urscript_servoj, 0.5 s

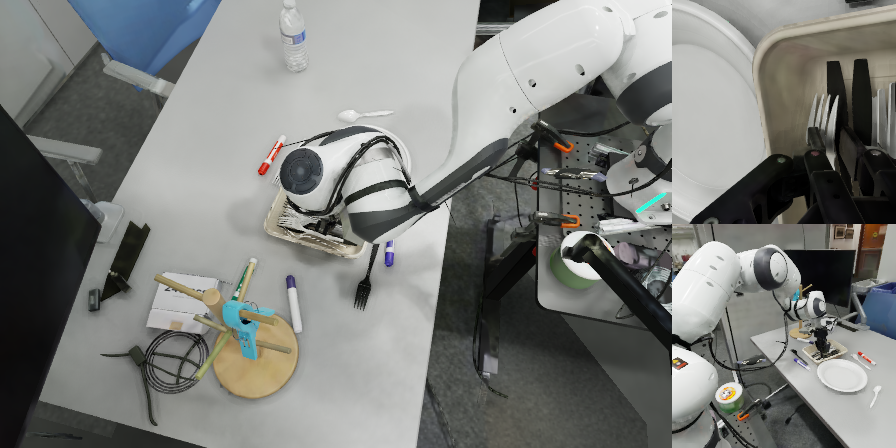R joints 30 52 -11 -82 -10 120 44, 634 182 30, -10 -36 -93, 24 90 -37, 20. Camera 536 660 893, 10 -45 -89, -98 -21 -1
servoj([0.5307, 0.9139, -0.1948, -1.4373, -0.1789, 2.1003, 0.7599])
rq_move(197)

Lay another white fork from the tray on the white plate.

servoj([0.5328, 0.9157, -0.1972, -1.4360, -0.1835, 2.1003, 0.7666])
rq_move(255)
